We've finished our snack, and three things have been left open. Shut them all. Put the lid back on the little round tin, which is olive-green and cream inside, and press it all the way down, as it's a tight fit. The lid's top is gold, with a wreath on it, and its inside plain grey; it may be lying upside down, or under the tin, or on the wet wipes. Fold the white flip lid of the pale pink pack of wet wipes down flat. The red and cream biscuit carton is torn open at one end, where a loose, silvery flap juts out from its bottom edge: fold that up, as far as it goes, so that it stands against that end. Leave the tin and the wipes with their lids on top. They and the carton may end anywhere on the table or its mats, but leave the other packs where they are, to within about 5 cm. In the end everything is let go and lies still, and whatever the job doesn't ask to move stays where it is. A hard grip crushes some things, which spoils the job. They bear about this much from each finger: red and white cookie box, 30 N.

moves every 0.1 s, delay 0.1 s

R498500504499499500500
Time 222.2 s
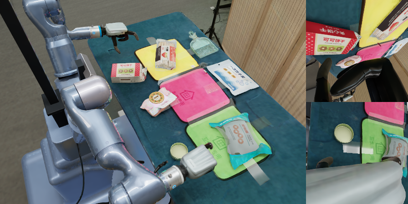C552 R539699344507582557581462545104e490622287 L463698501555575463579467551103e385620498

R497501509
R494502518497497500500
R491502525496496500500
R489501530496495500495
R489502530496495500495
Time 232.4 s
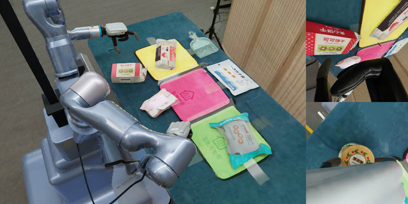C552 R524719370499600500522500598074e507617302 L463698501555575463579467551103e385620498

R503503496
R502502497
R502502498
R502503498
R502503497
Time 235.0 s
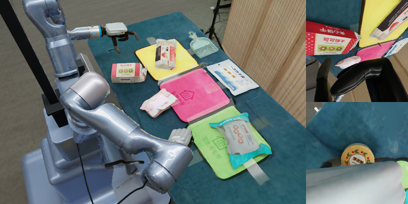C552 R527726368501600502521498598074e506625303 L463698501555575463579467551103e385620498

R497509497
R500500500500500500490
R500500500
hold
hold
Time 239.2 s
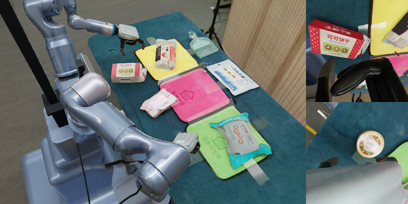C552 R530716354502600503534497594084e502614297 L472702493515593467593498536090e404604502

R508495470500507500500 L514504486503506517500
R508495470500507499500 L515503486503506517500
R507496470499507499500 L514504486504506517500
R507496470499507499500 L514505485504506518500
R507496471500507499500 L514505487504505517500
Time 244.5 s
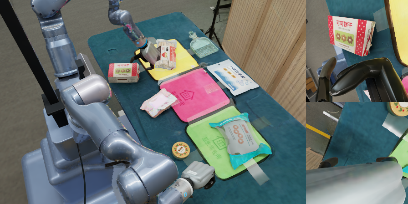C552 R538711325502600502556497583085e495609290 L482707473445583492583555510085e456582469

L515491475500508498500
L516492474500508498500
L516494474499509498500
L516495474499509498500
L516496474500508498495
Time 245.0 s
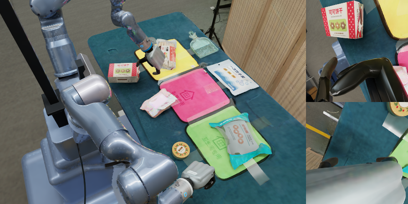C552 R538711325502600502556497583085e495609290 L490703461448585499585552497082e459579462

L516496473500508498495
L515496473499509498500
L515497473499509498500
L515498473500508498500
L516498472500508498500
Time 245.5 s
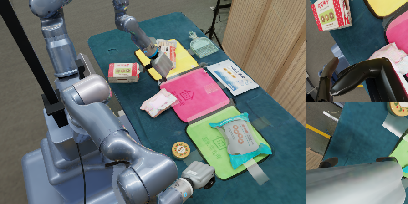C552 R538711325502600502556497583085e495609290 L498701448452587506586549485077e461579454

L515498472500509498500
L515499472499509498500
L515500472499508498500
L515500473500508498500
L514501472500509498500
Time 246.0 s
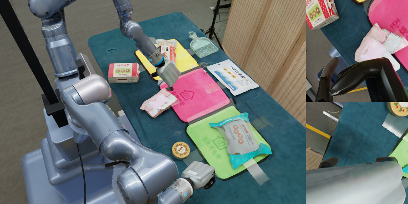C552 R538711325502600502556497583085e495609290 L507701434457589513585545472077e464580446

L514502472499509498500
L513503474499508498500
L512503477500507498500
L508503483500505499500
L506504486500505499500
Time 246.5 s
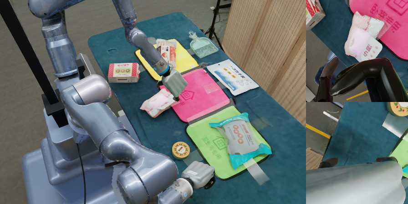C552 R538711325502600502556497583085e495609290 L513702423461591517582542461077e466584440

L506506488500505499500
L505506489500504499500
L504505492
L503503494500502500500
L503502495
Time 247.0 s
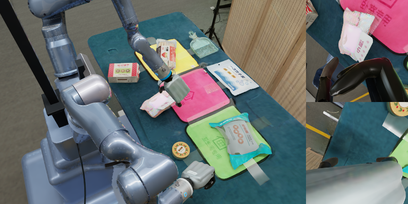C552 R538711325502600502556497583085e495609290 L516704418463591519580541457077e467587437

L502503496500502500500
L502504496500503499500
L502505495
L502504497
L502501498
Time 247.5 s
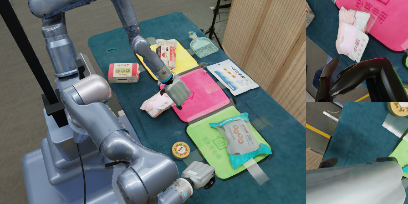C552 R538711325502600502556497583085e495609290 L516706417464591520579541455077e467589437

hold
hold
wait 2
L499505501
L498510502
L497518504
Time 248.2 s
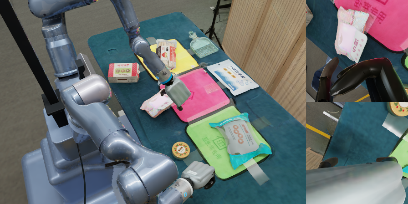C552 R538711325502600502556497583085e495609290 L516708417465591520579541455077e468591438

L496523505500501500500
L490520509
L487513513
L486501515
L486492516
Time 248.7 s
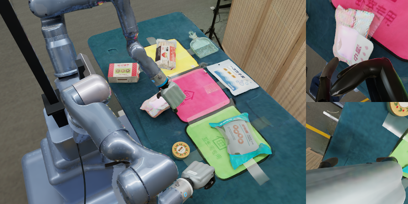C552 R538711325502600502556497583085e495609290 L510716422464591521578541454077e469596445

L489486516
L488485515
L487488516
L485492517
L484499518
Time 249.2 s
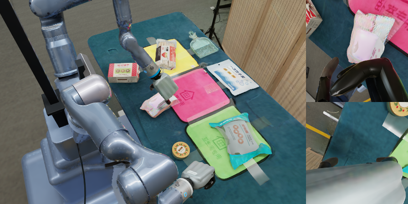C552 R538711325502600502556497583085e495609290 L503710430464591521579541454077e466592454

L485504518
L486509516
L489511513
L492509508
L494509505
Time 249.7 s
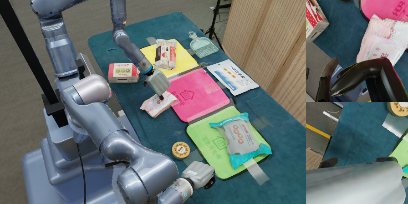C552 R538711325502600502556497583085e495609290 L496714436465591520579541454077e464595462

L496509504
L496509504
L498506503
L499506502
L500506501
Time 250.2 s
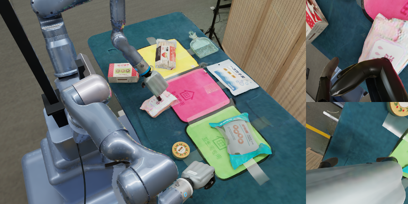C552 R538711325502600502556497583085e495609290 L495717438465591520579541454077e464599464

L500506501
L500504501
L500504501
L500504501
L500503501
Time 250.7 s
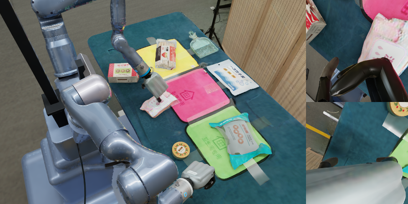C552 R538711325502600502556497583085e495609290 L495719438465591520579540454076e464601465

L500502501
L500502502
L500502502
L500501502
L500501502
L500501502
L500501502
L500498502
L500494502
L500484504
L501476505
L505473513
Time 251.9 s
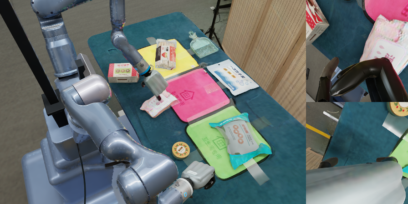C552 R538711325502600502556497583085e495609290 L495714439465591520579541454076e462596466

L507473519
L509477522
L508482524
L508485523
L508486522
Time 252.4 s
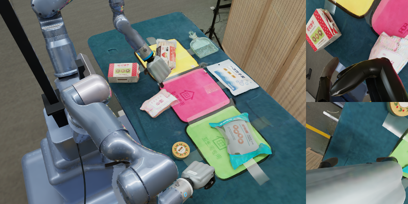C552 R538711325502600502556497583085e495609290 L498703450465591520579541454076e456585472

L505489516
L504492512
L502496505
L501499502
hold
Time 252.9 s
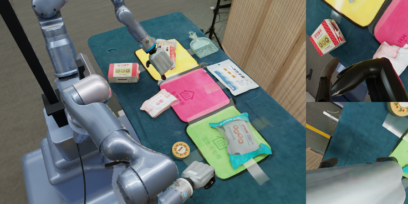C552 R538711325502600502556497583085e495609290 L500700455465591520579541454076e452582475

hold
hold
hold
hold
hold
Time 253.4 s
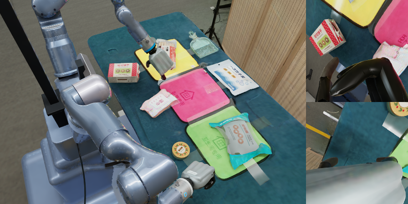C552 R538711325502600502556497583085e495609290 L500700455465591520579541454076e452582475

hold
hold
hold
hold
hold
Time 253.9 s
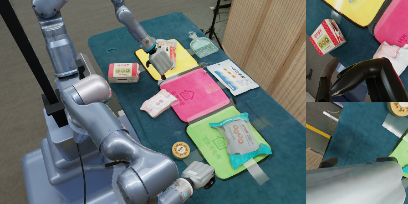C552 R538711325502600502556497583085e495609290 L500700455465591520579541454076e452582475

hold
hold
hold
hold
hold
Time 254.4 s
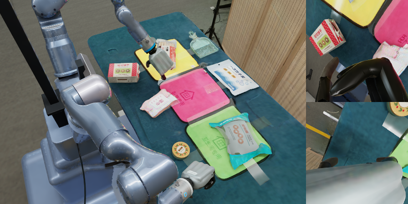C552 R538711325502600502556497583085e495609290 L500700455465591520579541454076e452582475

done
